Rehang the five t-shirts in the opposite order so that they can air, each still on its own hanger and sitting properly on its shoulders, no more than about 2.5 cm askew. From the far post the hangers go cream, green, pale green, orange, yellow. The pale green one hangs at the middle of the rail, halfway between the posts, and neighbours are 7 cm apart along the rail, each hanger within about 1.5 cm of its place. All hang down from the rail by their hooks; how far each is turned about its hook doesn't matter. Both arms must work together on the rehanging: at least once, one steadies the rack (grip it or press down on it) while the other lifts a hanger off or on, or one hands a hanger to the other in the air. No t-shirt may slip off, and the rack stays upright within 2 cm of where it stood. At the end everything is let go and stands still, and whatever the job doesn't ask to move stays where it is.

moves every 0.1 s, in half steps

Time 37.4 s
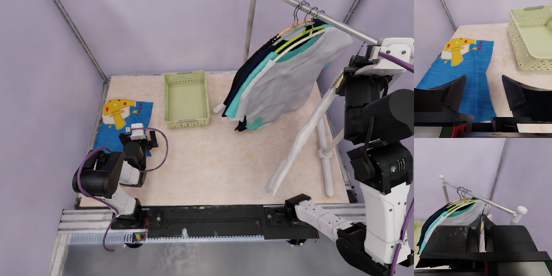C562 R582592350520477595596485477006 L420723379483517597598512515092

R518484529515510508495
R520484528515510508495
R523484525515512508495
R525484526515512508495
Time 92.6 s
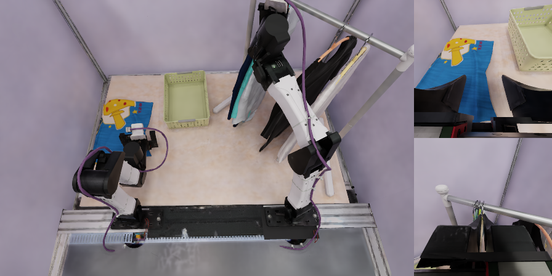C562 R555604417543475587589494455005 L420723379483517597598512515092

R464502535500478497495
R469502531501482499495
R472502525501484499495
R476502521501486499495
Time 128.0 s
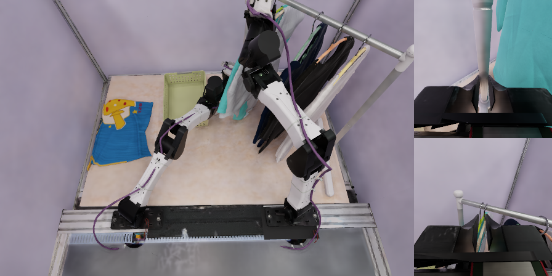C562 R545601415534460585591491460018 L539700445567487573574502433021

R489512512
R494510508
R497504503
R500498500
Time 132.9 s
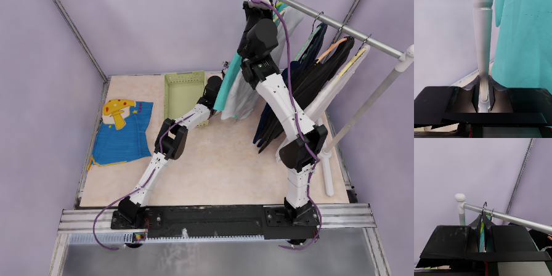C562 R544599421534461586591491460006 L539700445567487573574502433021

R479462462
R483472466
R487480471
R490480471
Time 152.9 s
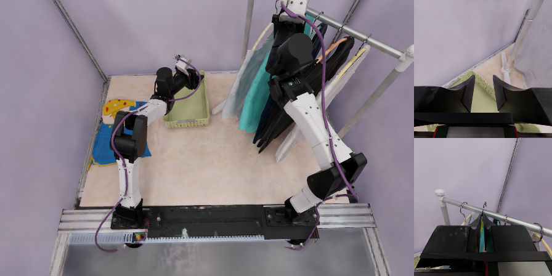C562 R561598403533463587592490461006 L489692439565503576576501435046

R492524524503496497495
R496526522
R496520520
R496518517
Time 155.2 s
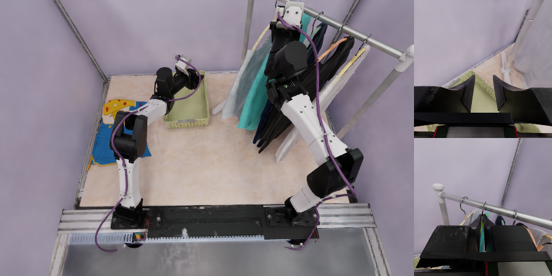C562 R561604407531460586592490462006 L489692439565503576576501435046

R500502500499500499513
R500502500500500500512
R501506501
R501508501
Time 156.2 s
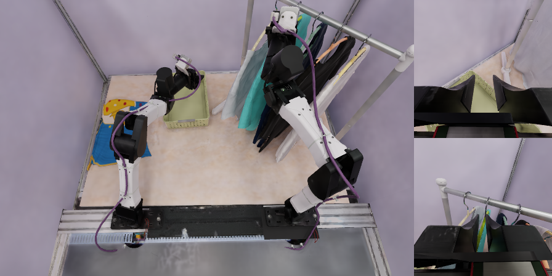C562 R558607404530463588592488463018 L489692439565503576576501435046

R492460416503512503500
R505454410501524507500
R512462417498534510500
R507472427494534508500
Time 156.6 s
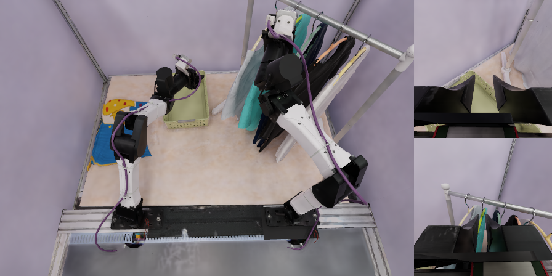C562 R554602393537463585590491457018 L489692439565503576576501435046

R505466428495536512500
R515470439495540512500
R514478447492540512500
R511490458492532509500
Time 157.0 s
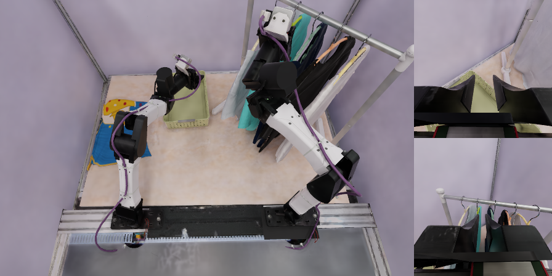C562 R553598385552466578583495444018 L489692439565503576576501435046

R514492461491528508500
R516490461494526508500
R514486461495524510500
R508488464495522507500
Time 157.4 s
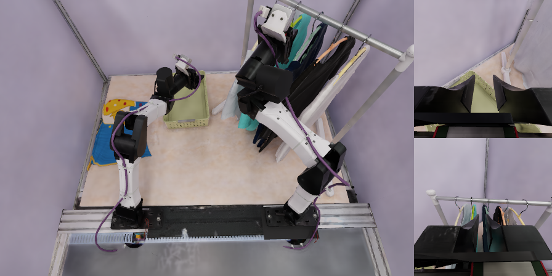C562 R554597382562469572575499434018 L489692439565503576576501435046

R505492466494522505500
R503494468493522504500
R504496472491518502500
R504498478490512498500
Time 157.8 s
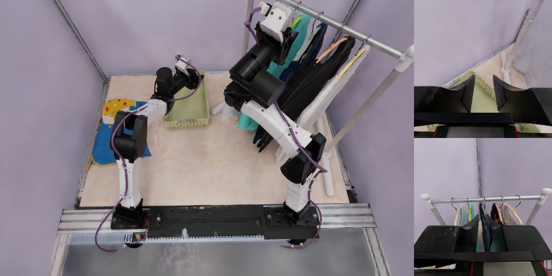C562 R554597379571472565569504427018 L489692439565503576576501435046

R505498482490506495500
R504494486490502495500
R500492492492500494500
R497492494492500494500
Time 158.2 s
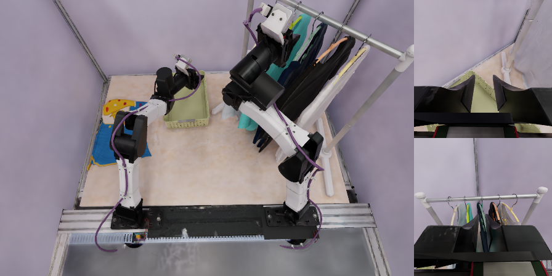C562 R555597378572473564567503426018 L489692439565503576576501435046

R496490496493498495500
R497492497496498496500
R497494500
hold
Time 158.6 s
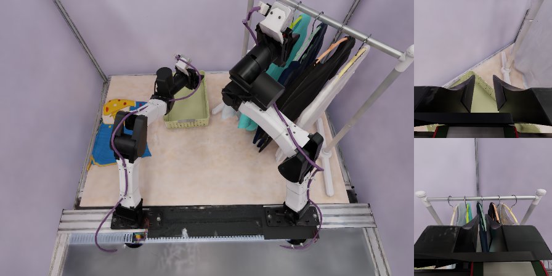C562 R554596377571473565567500426018 L489691439565503576576501435046

hold
hold
R503498497
R503498497
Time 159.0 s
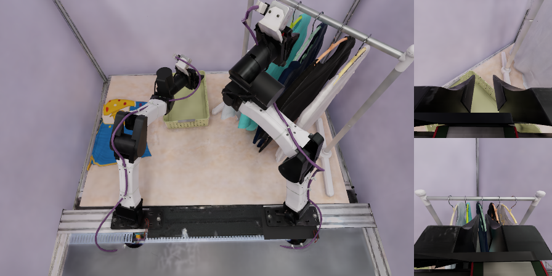C562 R554596377571473565567498426018 L489691439565503576576501435046

hold
hold
hold
hold
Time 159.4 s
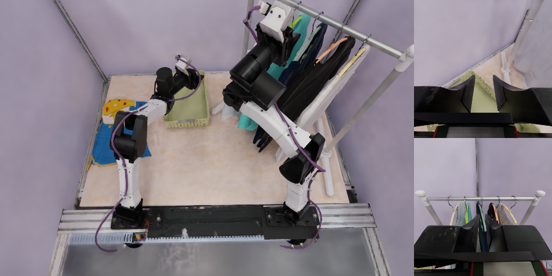C562 R554596377571473565568499426018 L489691439565503576576501435046

hold
hold
hold
hold
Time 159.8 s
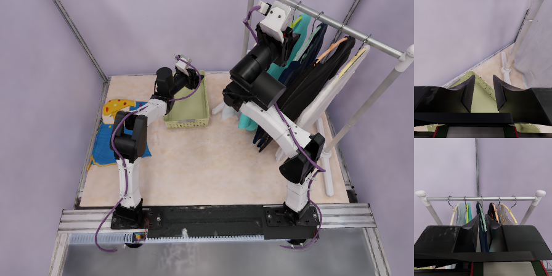C562 R554596377571473565568499426018 L489691439565503576576501435046

hold
hold
hold
hold
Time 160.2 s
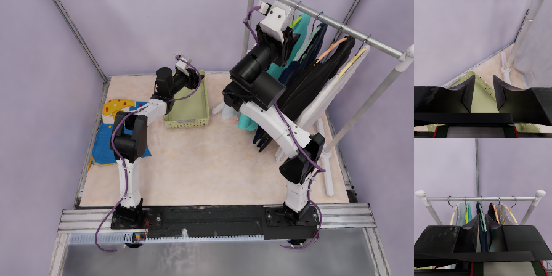C562 R554596377571473565568499426018 L489691439565503576576501435046

hold
hold
hold
hold
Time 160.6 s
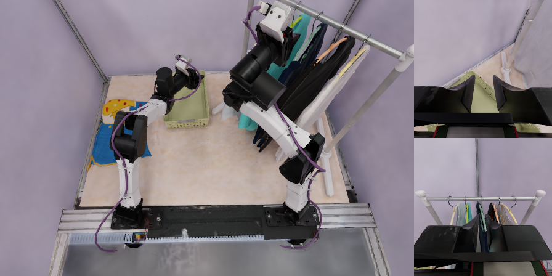C562 R554596377571473565568499426018 L489691439565503576576501435046

done
